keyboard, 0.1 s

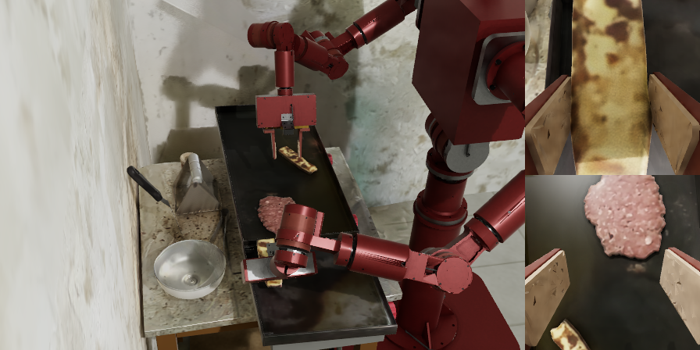R 60 940 1297, 4 91 -41, -100 0 -9, 54. L 21 1020 973, -10 77 63, 99 0 16, 39. Camera 1143, 0 61 79, 100 0 0

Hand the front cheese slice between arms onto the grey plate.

R> x1 L> a1 f5 x5
